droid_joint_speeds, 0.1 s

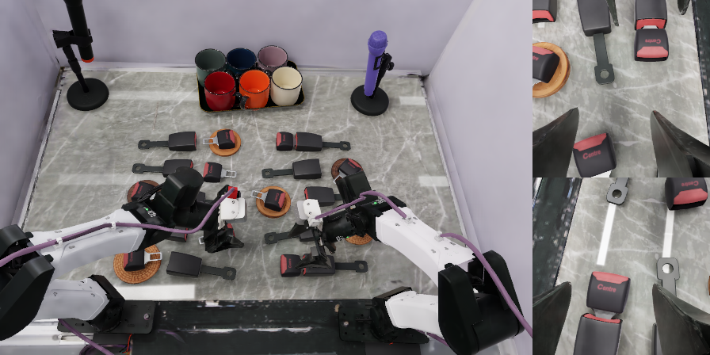R joints 22 73 34 -35 -62 -66, 147 -103 97, -21 86 -46, 98 21 -6, 75. L joints -42 73 31 5 40 27, 178 23 119, 5 -90 -44, -100 -4 -3, 65. Camera -165 12 963, 49 -4 -87, 2 -100 6

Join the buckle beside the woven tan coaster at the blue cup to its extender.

[0.31, 0.36, 0.21, 0.51, 0.06, 0.40, 0.16, 0.63, -0.13, 0.08, -0.81, 0.41, 0.80, 0.28]
